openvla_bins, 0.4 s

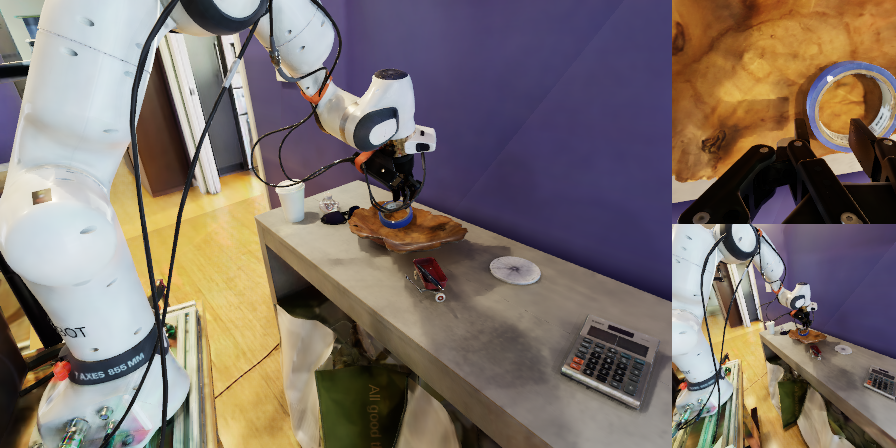R 173 -62 988, 19 70 69, -58 -49 65, 32. Camera 522, -9 -88 -46

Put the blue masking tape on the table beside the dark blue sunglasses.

128 128 128 129 128 127 97
